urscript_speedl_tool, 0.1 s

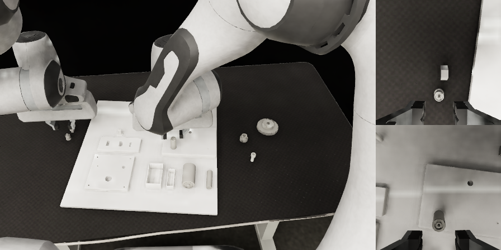R -36 647 579, -1 100 -1, 100 1 8, 34. L -344 669 632, 0 100 0, 100 0 7, 28. Camera 726, 0 73 69, 100 0 0

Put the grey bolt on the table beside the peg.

speedl(in_tool([-0.003, 0.000, 0.003, 0.00, 0.00, 0.00]), a=5) # right
rq_move(137) # right
speedl(in_tool([0.000, 0.000, 0.000, 0.00, 0.00, 0.00]), a=5) # left
rq_move(158) # left
